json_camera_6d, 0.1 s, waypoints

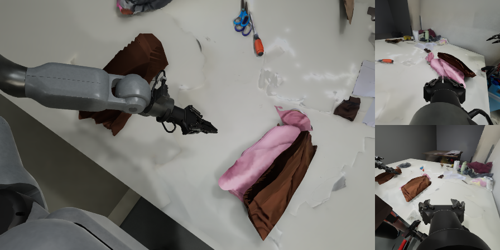R 513 430 600, 7 -51 86, 100 8 -4, 89. L 86 18 878, 83 33 45, -3 83 -55, 9. Camera 985, 0 -38 -92
{"right": {"position": [0.513, 0.430, 0.600], "rotation": [0.051, -0.855, -0.515, 0.996, 0.081, -0.035], "gripper": 0.089}, "left": {"position": [0.086, 0.018, 0.878], "rotation": [0.552, -0.449, -0.703, -0.029, 0.832, -0.554], "gripper": 0.009}}

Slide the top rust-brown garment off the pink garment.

{"right": {"position": [0.513, 0.430, 0.600], "rotation": [0.051, -0.855, -0.515, 0.996, 0.081, -0.035], "gripper": 0.089}, "left": {"position": [0.096, 0.020, 0.879], "rotation": [0.552, -0.452, -0.701, -0.023, 0.832, -0.554], "gripper": 0.000}}
